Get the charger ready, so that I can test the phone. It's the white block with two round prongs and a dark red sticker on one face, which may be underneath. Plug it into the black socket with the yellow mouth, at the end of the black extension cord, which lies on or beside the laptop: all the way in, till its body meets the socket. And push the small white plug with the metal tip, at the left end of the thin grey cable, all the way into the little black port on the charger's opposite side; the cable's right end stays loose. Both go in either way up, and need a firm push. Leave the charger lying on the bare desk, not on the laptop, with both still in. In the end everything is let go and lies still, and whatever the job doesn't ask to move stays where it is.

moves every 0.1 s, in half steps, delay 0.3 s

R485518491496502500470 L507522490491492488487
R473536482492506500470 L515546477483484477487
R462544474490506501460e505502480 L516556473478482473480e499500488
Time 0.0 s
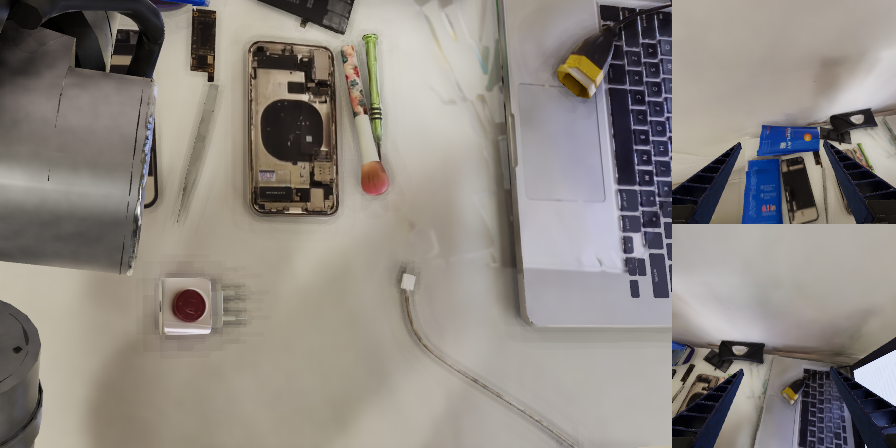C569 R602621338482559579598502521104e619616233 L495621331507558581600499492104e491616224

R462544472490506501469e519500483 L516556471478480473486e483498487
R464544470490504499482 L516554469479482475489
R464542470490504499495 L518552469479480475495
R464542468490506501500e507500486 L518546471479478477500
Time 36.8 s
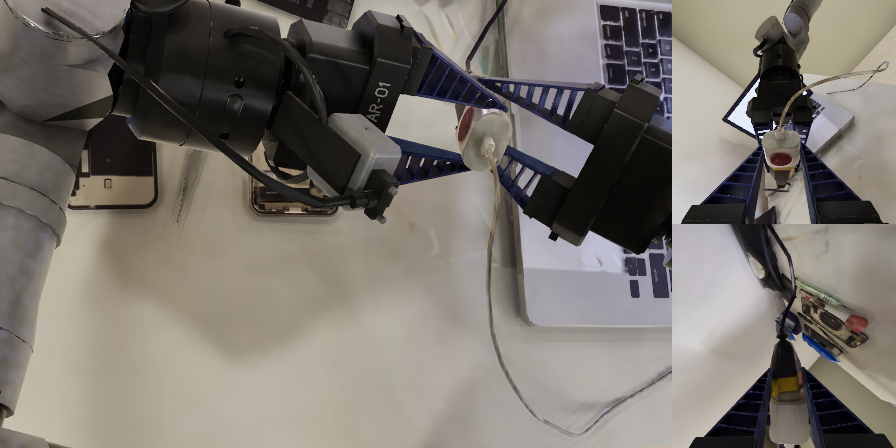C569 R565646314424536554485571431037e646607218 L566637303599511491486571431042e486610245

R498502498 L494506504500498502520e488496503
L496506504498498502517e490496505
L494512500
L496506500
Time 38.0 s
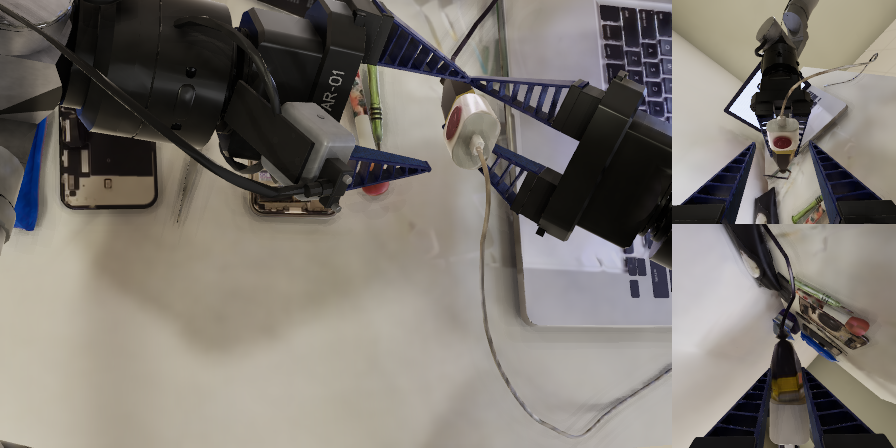C569 R564648315423536552485570430037e645607221 L556638305599513494486571431068e479608245

R506504498507488478490 L434486498
R508504498507488478490 L430486496
R508504498507488478490 L432486498
R508506500507488478490 L434484498
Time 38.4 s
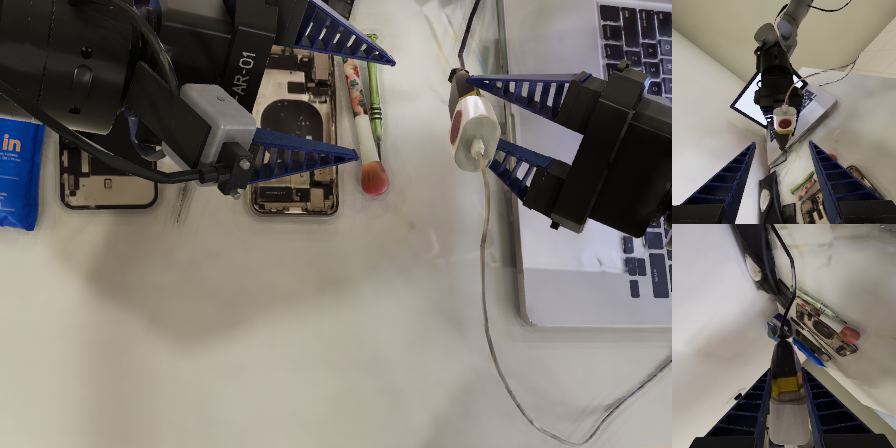C569 R566649315425545548502574433037e649605225 L542635305599513494486571431068e473605245

R506506500507488478490 L432482498
R506506500505488478490 L434484498
R506508498507486474490 L464490500
R508510500510484467490 L490496503e482486503
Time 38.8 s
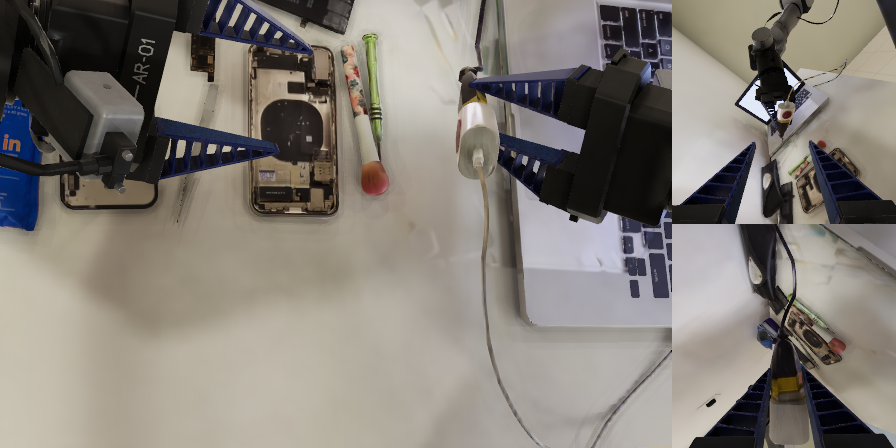C569 R567650315429554545518576437037e652603229 L529632304599513494486571431068e467602244

R506514498510482465490 Le484486505
R504514500510482465490 L498504498
R504516500510482467490e486504529
R502518500510482467490e482506529
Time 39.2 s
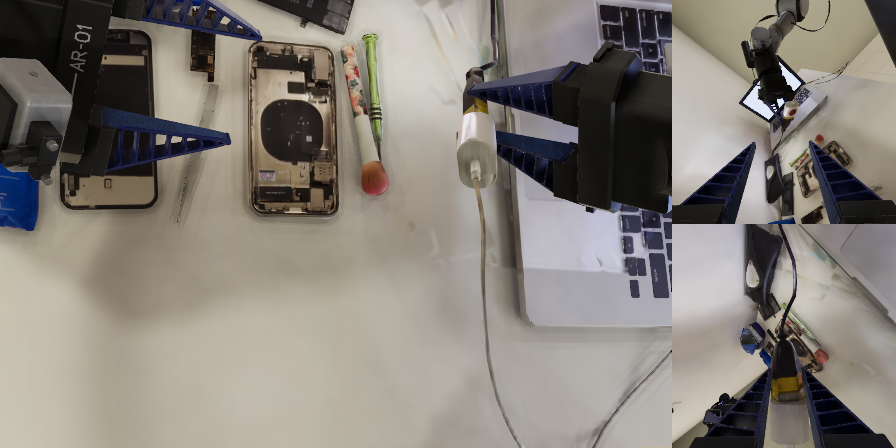C569 R569653315439568541544572446037e653602236 L523630304599513494487571431068e463599245

R500518498508484467490
R498516498510484467490
R498516498510482467490 Le488488505
R498518496508482467490 Le486488505
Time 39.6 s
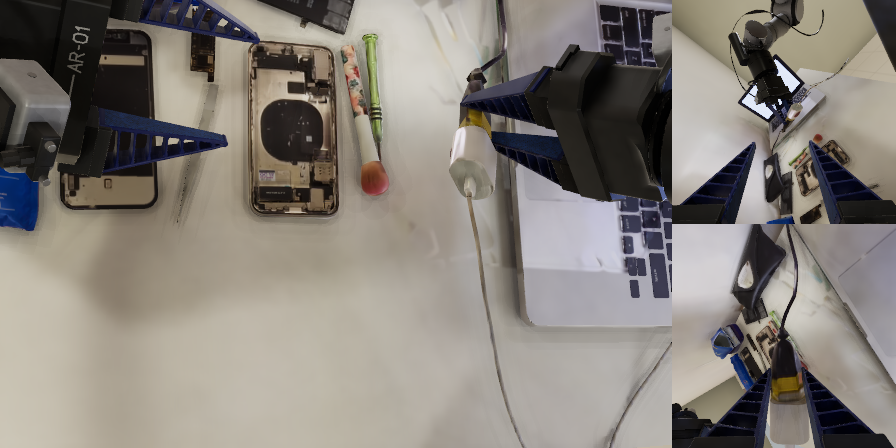C569 R571657315453579539567561457037e650602243 L523630304599514494486571431068e462599245

R500518500510482467490 L500504498
R500518500510482467490
R502520500508484465490
R502518498508484465490
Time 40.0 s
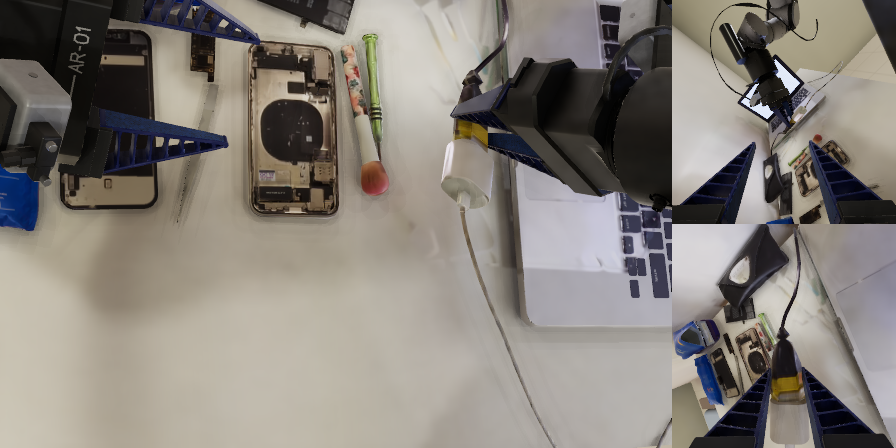C569 R571660315467585540583547469037e647602249 L523630304599514494486571431068e461598245

R500518498510482465490
R500520498510482465490
R500530498507486474490 Le490490505
R500534500505490482490 Le490488505
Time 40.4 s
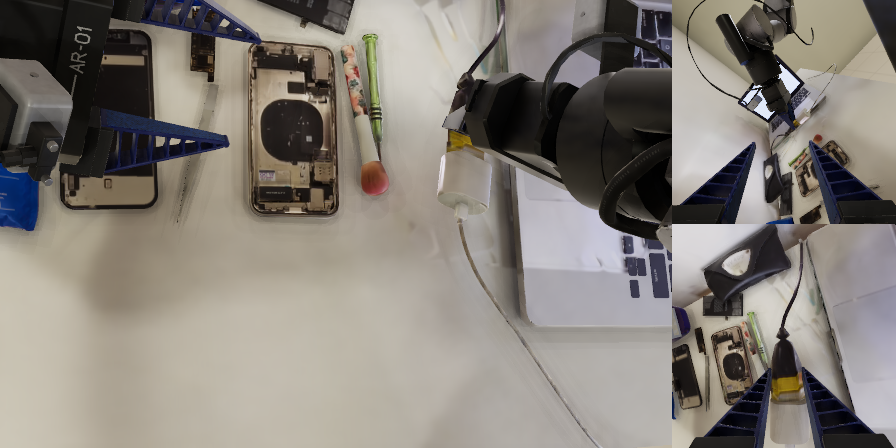C569 R572663315484589543595525483037e640603256 L523630304599513494486571431068e461597245

R504532500503492486490e480512495 L500504498
R500524498501494490490e482510493
R502522496502498492490
R502514498502498494490
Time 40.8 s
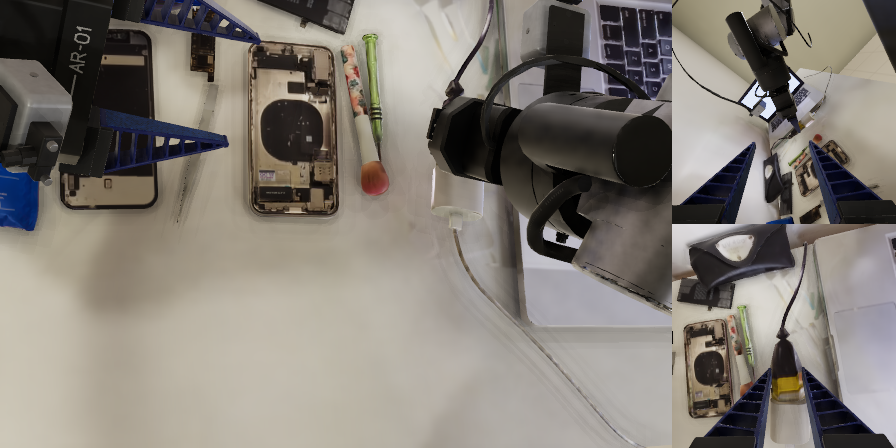C569 R572669316496588547599509493037e634604259 L523630304599514494486571431068e460596245

R502512498
R502512502
R500514500
R500514498
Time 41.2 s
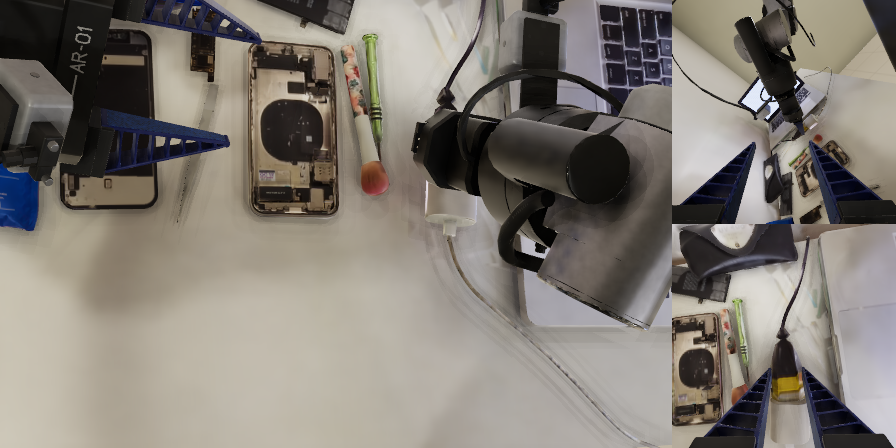C569 R572672315499588548600504495037e632605259 L523630304599513494486571431068e460596245

R502516496
R502512496 Le492490504
R502506496 Le492490504
R500504498 L500504498
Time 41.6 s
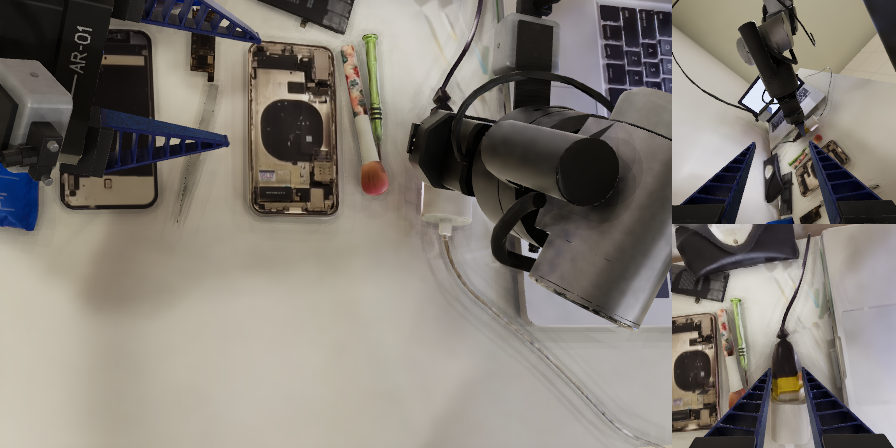C569 R572675316499588548600504495037e631605258 L523630304599513494486571431068e459596245

R502504498
hold
hold
hold
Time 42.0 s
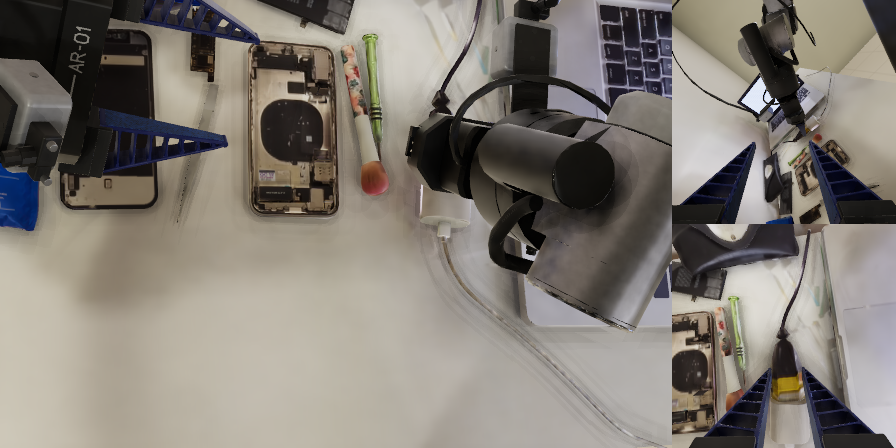C569 R572675316499588548600504495037e631606258 L523630304599514494486571431068e459595246

hold
hold
hold
hold
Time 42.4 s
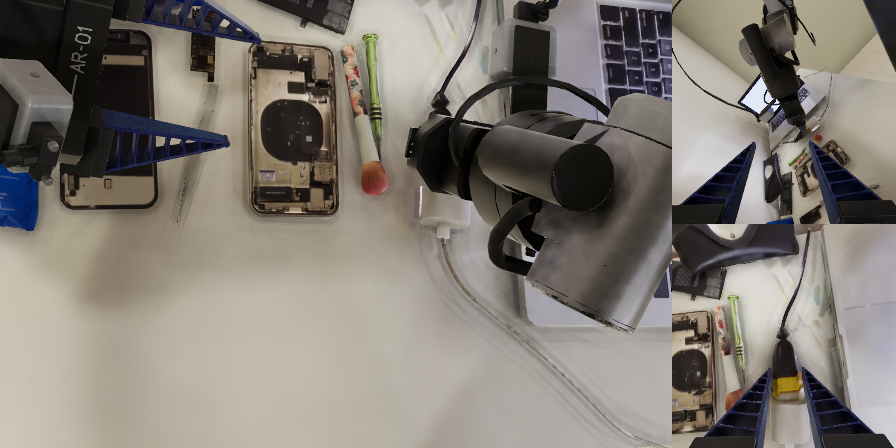C569 R572675315499588548600504495037e631606258 L523630304599513494486571431068e458595246

R500502500
R500506500
R500500500
R500500500
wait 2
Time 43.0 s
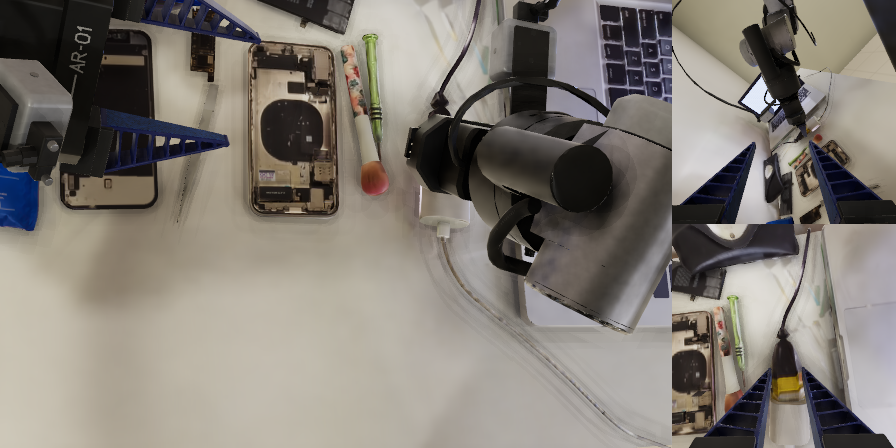C569 R572676316499588548600504495037e631606258 L523630304599513494486571431068e458595246

hold
R498500500500500500520
R498500500500500500520
R498500500500500500516
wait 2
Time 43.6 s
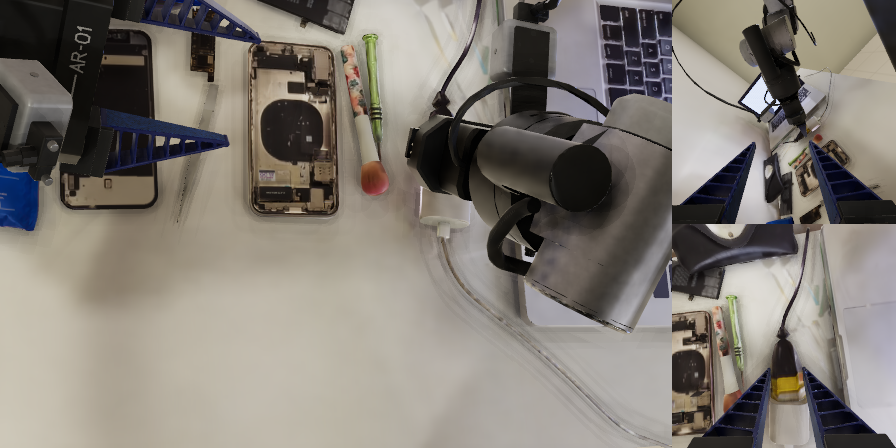C569 R573676316499588548600503495053e631606258 L523630304599513494486571431068e458595246

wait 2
R503462488500500500506
R505424476500500500506
R521412483502494502500
R537418490502488500500
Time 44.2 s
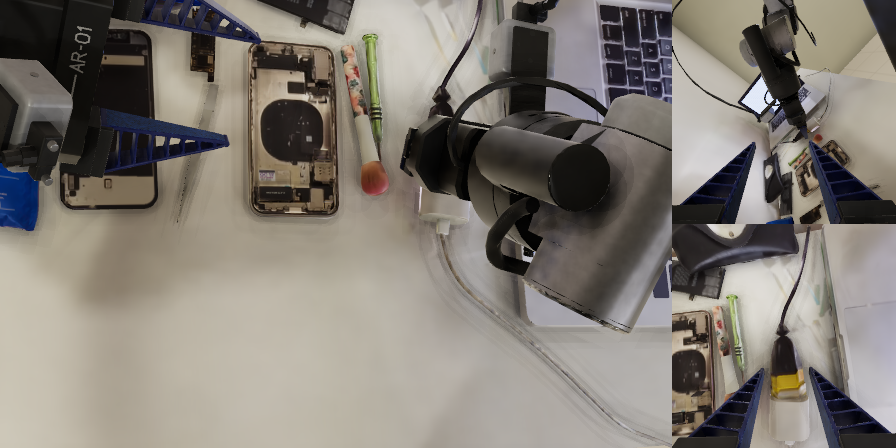C569 R573675315500588548600503495056e632605258 L523630304599513494486571431068e458595246

R554424493502486498500
R556424493502484498500
R562426494502484498500
R560426495502484498500
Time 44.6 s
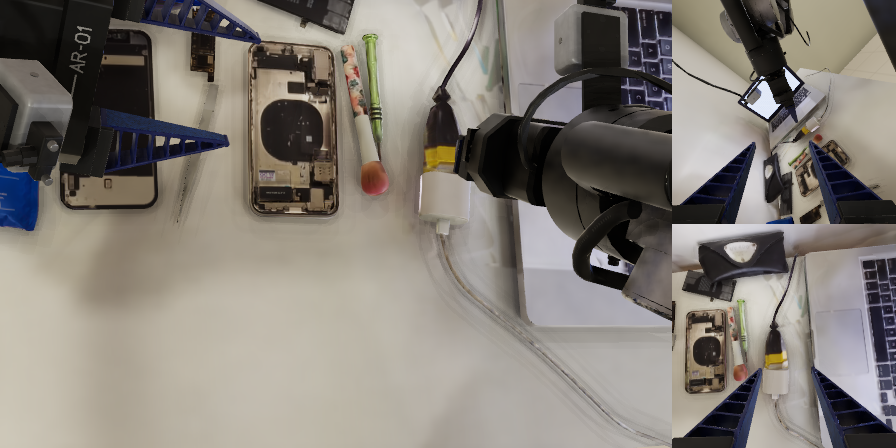C569 R578658311497588547600502501060e640601259 L523630304599513494486571431068e458595246

R536456500502492498500
R510486503
hold
hold
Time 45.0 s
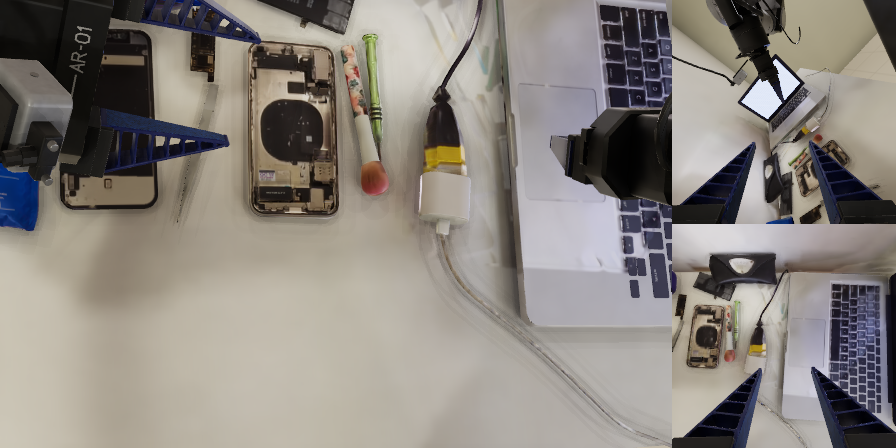C569 R590643309494588548599500513060e652593259 L523630304599513494486571431068e458595246

hold
hold
hold
hold
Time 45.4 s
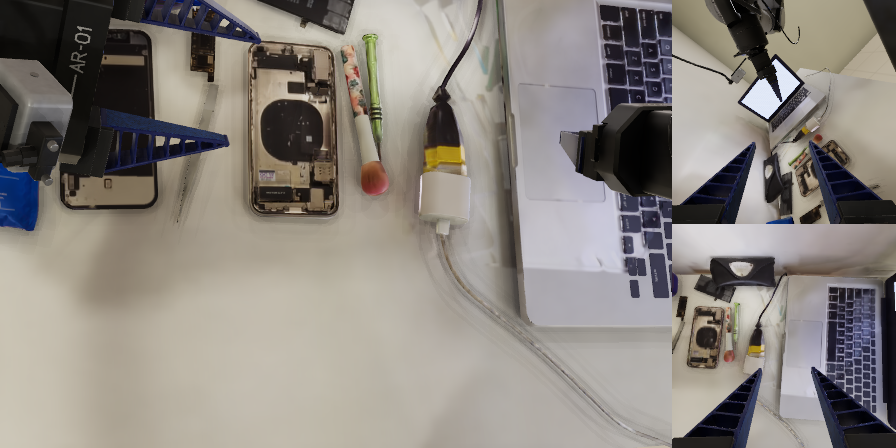C569 R590643309494588548599500513060e653592259 L523630304599513494486571431068e458595246

hold
hold
hold
hold
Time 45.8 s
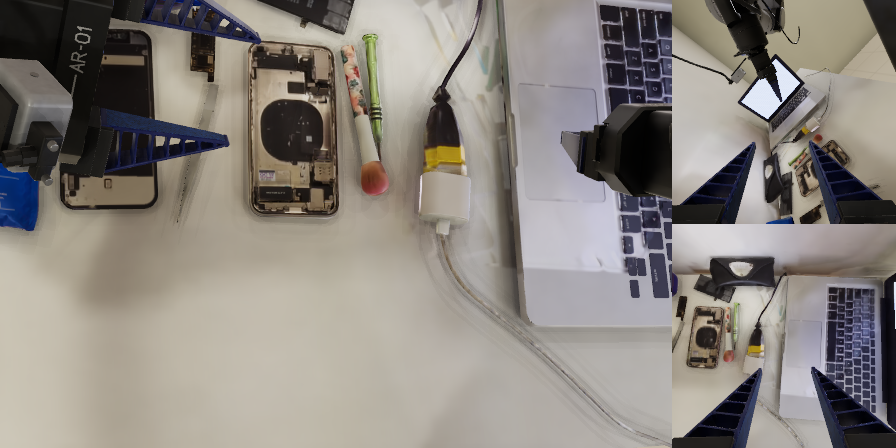C569 R590643309494588548599500513060e653592259 L523630304599513494486571431068e458595246

hold
hold
hold
hold
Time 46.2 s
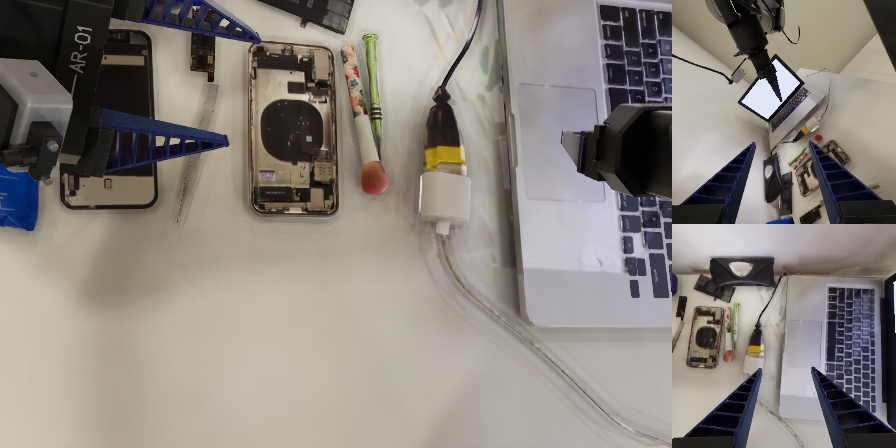C569 R590643309494588548599500513060e653592259 L523630304599513494486571431068e458595246

done
